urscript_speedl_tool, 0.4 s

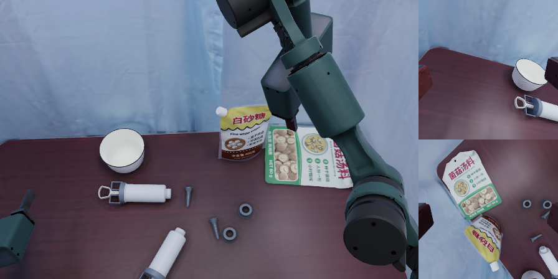R 171 555 421, 28 96 1, -54 17 -83, 86. L -394 708 296, -3 37 93, 94 -31 15, 86. Camera 918, 0 85 53, 100 0 0

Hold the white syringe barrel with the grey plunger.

speedl(in_tool([-0.009, 0.161, 0.155, -0.36, 0.53, -1.21]), a=5) # right
rq_move(0) # right
speedl(in_tool([0.000, 0.000, 0.000, 0.00, 0.00, 0.00]), a=5) # left
rq_move(0) # left
